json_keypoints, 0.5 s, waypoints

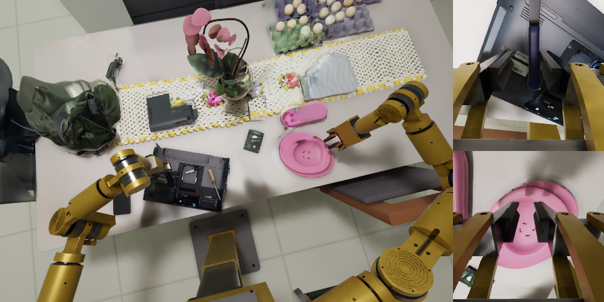R 413 -565 105, 0 0 -100, -97 -26 0, 19. L 452 148 82, 0 1 -100, 13 -99 -1, 37. Camera 300 -98 1052, 18 -4 -98, -22 -98 0
{"right": {"points": [413.0, -564.6, 224.7, 432.0, -559.4, 104.8, 394.0, -569.7, 104.7]}, "left": {"points": [452.0, 146.7, 201.8, 455.3, 119.5, 81.6, 448.1, 175.7, 82.0]}}

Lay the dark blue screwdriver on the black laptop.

{"right": {"points": [412.6, -561.6, 223.1, 432.4, -556.5, 103.1, 392.8, -567.0, 103.1]}, "left": {"points": [454.2, 204.8, 239.4, 458.2, 176.2, 119.5, 450.3, 232.7, 119.3]}}
